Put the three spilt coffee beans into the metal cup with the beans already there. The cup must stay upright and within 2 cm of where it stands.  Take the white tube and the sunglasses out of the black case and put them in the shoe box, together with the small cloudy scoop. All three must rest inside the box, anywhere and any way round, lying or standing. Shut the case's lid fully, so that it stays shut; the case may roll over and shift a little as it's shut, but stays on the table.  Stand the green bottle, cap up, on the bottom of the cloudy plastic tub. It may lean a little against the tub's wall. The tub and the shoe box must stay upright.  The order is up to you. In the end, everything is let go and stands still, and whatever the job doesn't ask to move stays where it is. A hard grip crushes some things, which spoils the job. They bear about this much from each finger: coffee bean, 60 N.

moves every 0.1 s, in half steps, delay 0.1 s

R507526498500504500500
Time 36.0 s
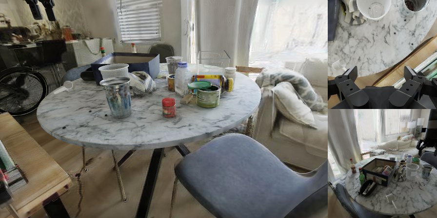C527 R408496395500600501517501401085

R517574490500510500500
R519594484500512500500
R509564488500508500500
R501522494
R498504500
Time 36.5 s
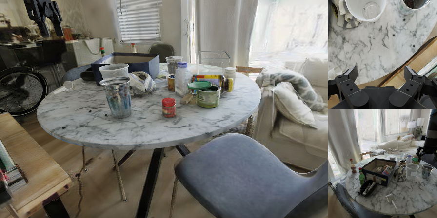C527 R411508393500600501511501401085

R498504500
R496504499
R496504499
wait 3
R504510499
R521534499500506502500
R542570498500512502500
R557604494500518500500
R559630486500520500500
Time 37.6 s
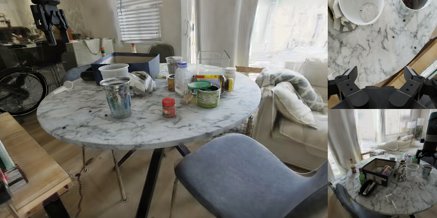C527 R416516392500600501507501400085

R555644477500524500500
R543650470498526500500
R530644464498526500500
R514630460500522500500
R504608462500520500500
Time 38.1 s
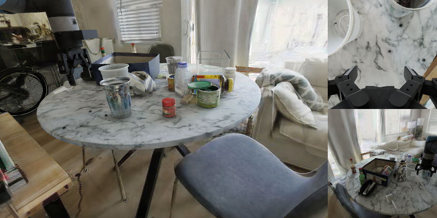C527 R426548387500600500488500401085

R495580470500516500500
R494550482500512500500
R496522491
R499506498
hold
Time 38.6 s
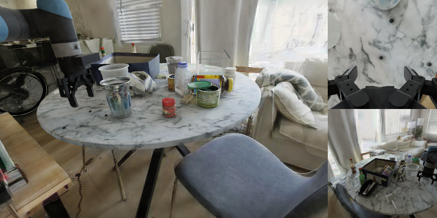C527 R425562382500600500479500402085

hold
hold
R506508500500500500460
R511514497500500500460
R511514497500500500460
R511512497500500500460
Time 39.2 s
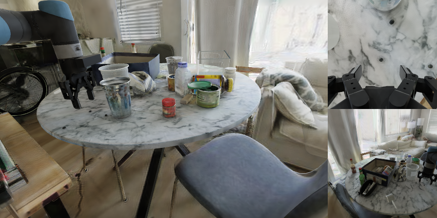C527 R426564381500600500478500402055

R511514499500500500469
R511514499500500500480
R508514500500498500494
R504514499
R502514499
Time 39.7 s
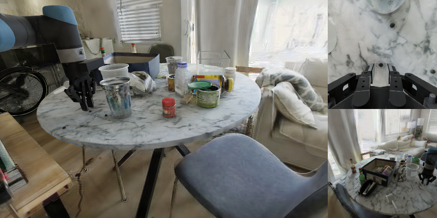C527 R428567381500600500479500402024

R502510499
R502508500
R500508500
R500506500500500500491
R500502500500500500491
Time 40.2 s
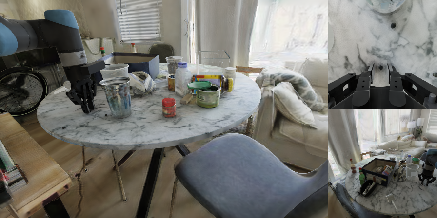C527 R428569381500600500479500402024

R502500500500500500491
hold
hold
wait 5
R500500500500500500485
R500500500500500500485
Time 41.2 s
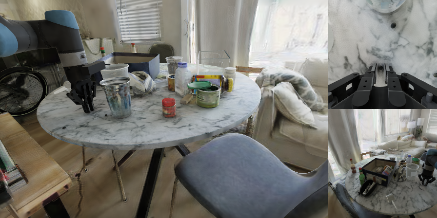C527 R428569381500600500479500402015

R500500500500500500485
R498498500500500500491
R500500500500500500491
R498498500500500500491
hold
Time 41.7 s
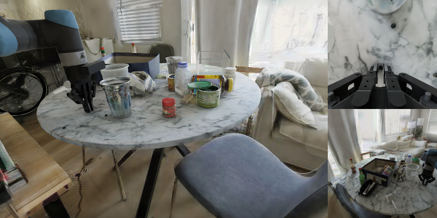C527 R428569381500600500479500402009

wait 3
R500488500
R500476500
R500466500
R500478500
R502490500
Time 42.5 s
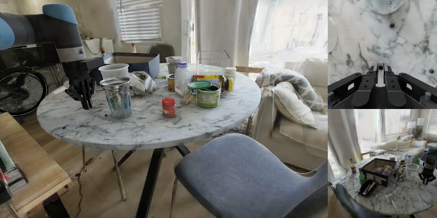C527 R428565381500600500479500402009

hold
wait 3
R506486501
R510452502
R512408503
R506378501
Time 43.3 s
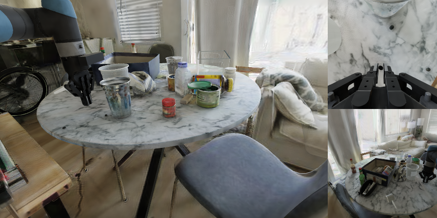C527 R429560381500600500479500402009

R496378499
R492410498
R494456499
R498488500
hold
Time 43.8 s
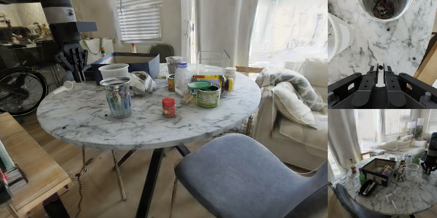C527 R428540381500600500479500402009

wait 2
R537490493
R620470473
R693458448
R682466443
R596486465
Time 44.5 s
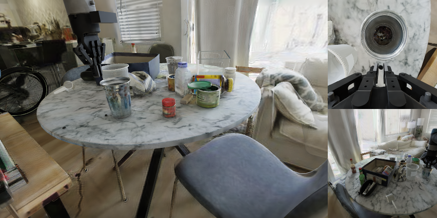C527 R450535375500600500479500402009

R525498490
hold
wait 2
R504520499
R515566500
R519608499
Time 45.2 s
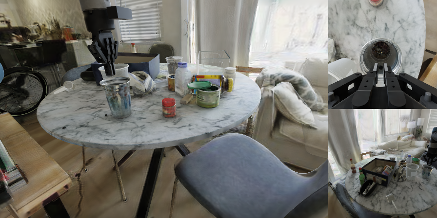C527 R459538372500600500479500402009

R513602499
R504556499
R500516500
R498500500
hold
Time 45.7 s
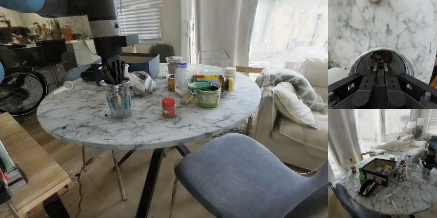C527 R461550372500600500479500402009

hold
R500500500500500500514
R500500500500500500507
R500500500500500500507
hold
hold
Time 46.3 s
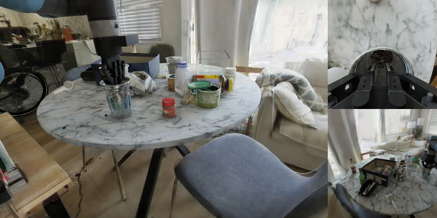C527 R461550372500600500479500402016

hold
hold
hold
R500482498
R499436496
R496380493
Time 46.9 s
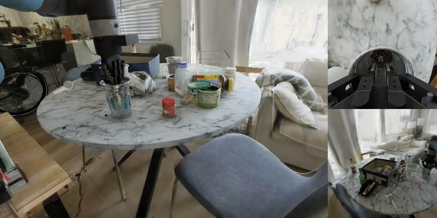C527 R461548372500600500479500402016

R485342492
R475344492
R475384494
R488442497
R498482500
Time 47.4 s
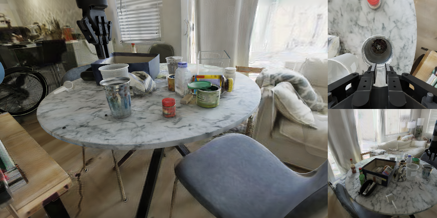C527 R456520371500600500479500402016

R504496501
R502496500
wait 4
R495510495
R474538479
R444576461
R412612447
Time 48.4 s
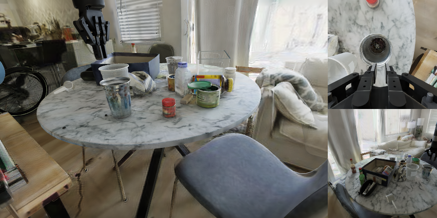C527 R454523368500600500479500402016

R389634443
R372644444
R365638455
R372624467
R393598481
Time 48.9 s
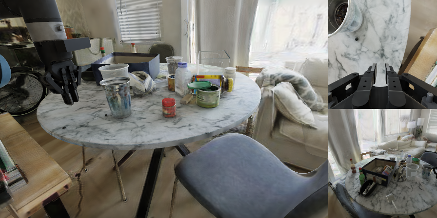C527 R424555356500600500479500402016

R428564490
R466528495
R490508498
hold
hold
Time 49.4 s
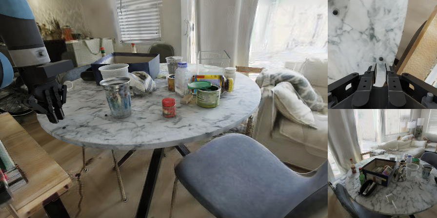C527 R416563355500600500479500402016

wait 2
R504508499500500500507
R511514499500500500507
R515518498500500502507
R513516497
R509510498
R504510499
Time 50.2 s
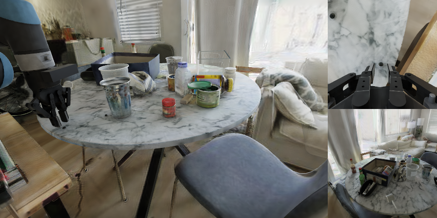C527 R418566354499600500479500402023

R500512500
R500516500
R500512500
R500510500
R498508501
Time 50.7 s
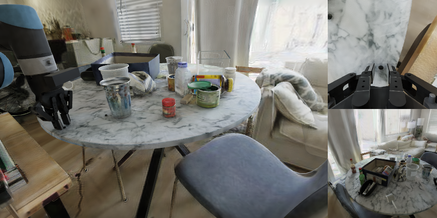C527 R419568354500600500479500402023

R498506501500500500491
R498504501500500500491
R498502500500500500492
hold
hold
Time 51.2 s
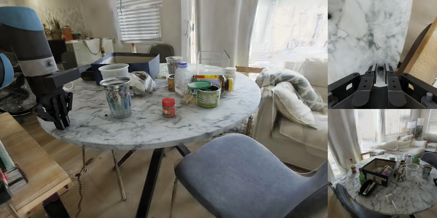C527 R419569354500600500479500402015

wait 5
R500500500500500500485
R500500500500500500485
R500500500500500500485
R500500500500500500490
R500500500500500500490
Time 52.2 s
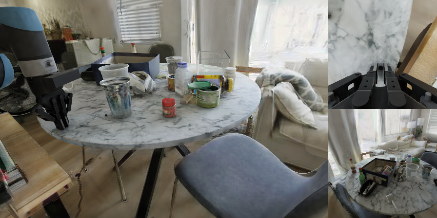C527 R419569354500600500479500402010

R500500500500500500490
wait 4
R500488500
R500476500
R500466500
R502478500
R502488499
R504498499
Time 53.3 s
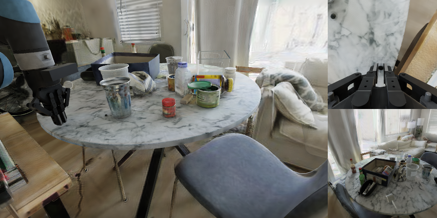C527 R418565354499600500479500402010

R504496499
R504498501
R502496499
hold
hold
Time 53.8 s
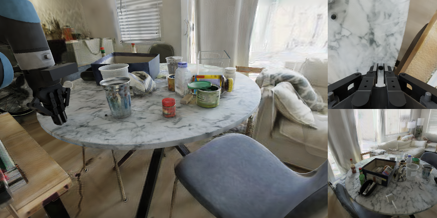C527 R418565354500600500479500402010

hold
hold
R510494502
R530474504
R560448509500498500490
R585418514500496500490
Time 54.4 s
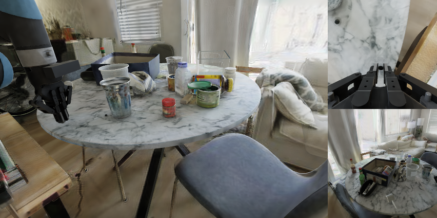C527 R422562355500600500479500402010

R601396524500494500490
R607376534500494500490
R603366543500492500490
R591362548500494500490
R578368549500494500490
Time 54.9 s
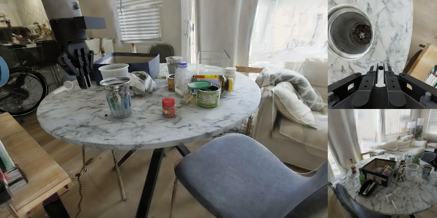C527 R444536361500600500484500401010

R560384546500496500490
R542408538500496500490
R523442524
R510474511
R501496504
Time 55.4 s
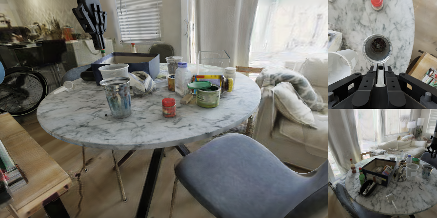C527 R456514370501600500487500401010

R500502502
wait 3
R504518501
R518560503
R529614507
R531654510
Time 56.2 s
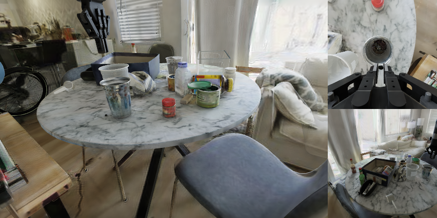C527 R458520370501600500487500401010

R518664509
R504644507
R497600505
R495546503
R496512499
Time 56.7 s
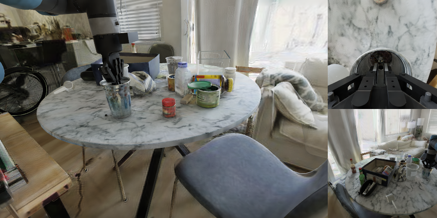C527 R461549372501600500487500401010

R496502499
hold
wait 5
R500498500500498500514
R500498500500498500507
R500498500500500500507
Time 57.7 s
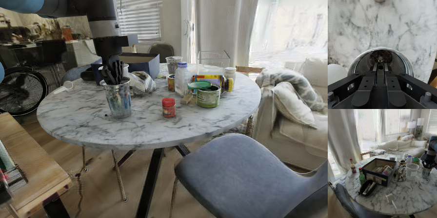C527 R461550372500600500487500401014

hold
hold
hold
hold
hold
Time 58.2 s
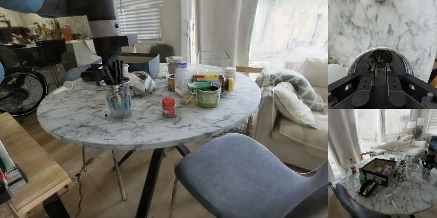C527 R461550372500600500487500401017

hold
R500480500
R494434500
R488394499
R484400500
R492446500
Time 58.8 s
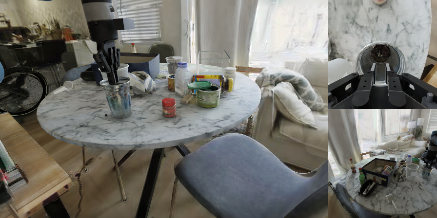C527 R459536372500600500487500401017

R498484500
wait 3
R494500500500498498500
R473498501501494490500
R444498500500490477500
R420500498499488465500
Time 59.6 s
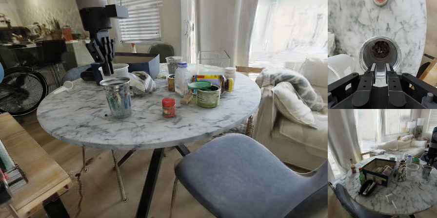C527 R456534372504600500489501401017

R404508496498486458500
R396516496499484456500
R396522494499484456500
R406526495498486460500
R425528493498490468500
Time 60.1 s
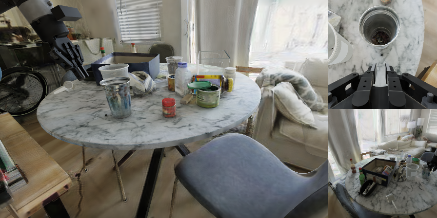C527 R434536371536593502501501400017

R453522496499494481500
R478512498498496491500
R494504500
R496504499
R498504500
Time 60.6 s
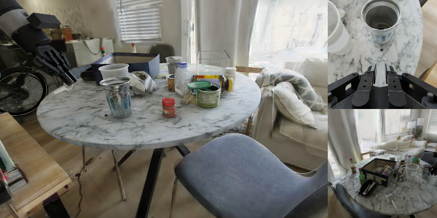C527 R426539371547588502505500400017

R498504500
hold
hold
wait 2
R502504500
R512512501
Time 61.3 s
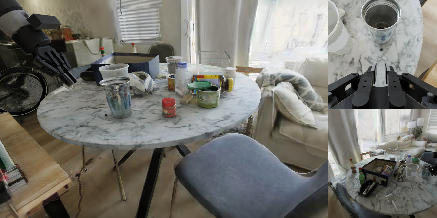C527 R426539370547588502505500400017

R524524502
R536538503
R540550504
R543560503
R539566502
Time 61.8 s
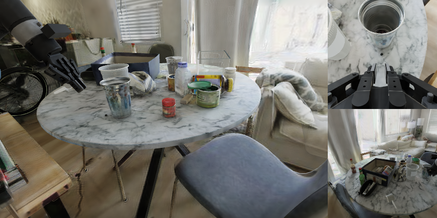C527 R433546371547588502505500400017

R533570500
R525570500
R516564500
R510556501
R506544500
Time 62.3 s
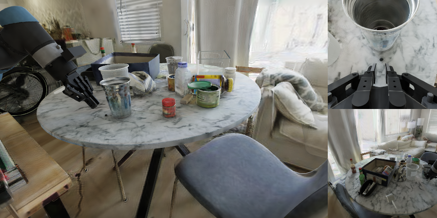C527 R440561371547588502505500400017

R502528499
R500512498
hold
hold
hold
